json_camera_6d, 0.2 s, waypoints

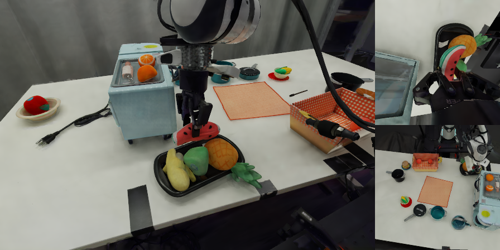R 10 14 511, -3 92 38, 52 34 -78, 44. Camera 437, -3 -78 -63
{"arm": {"position": [0.010, 0.014, 0.511], "rotation": [0.855, -0.171, 0.489, 0.517, 0.343, -0.784], "gripper": 0.044}}

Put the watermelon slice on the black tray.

{"arm": {"position": [0.021, 0.019, 0.527], "rotation": [0.836, -0.153, 0.526, 0.539, 0.400, -0.741], "gripper": 0.005}}
